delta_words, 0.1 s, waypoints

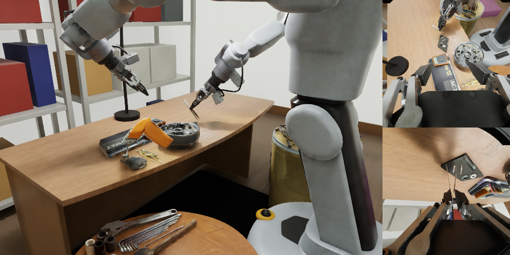R 7 366 1207, -58 78 22, -39 -4 -92, 12. L -176 255 1031, 55 74 38, 56 0 -83, 83. Camera 448, 0 35 93, 100 -1 0

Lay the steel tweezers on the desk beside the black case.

R right 50 down 10 away 30 tipnear 11 cw 16 tipright 18 close 2 L right 1 away 1 tipleft 1 open 2
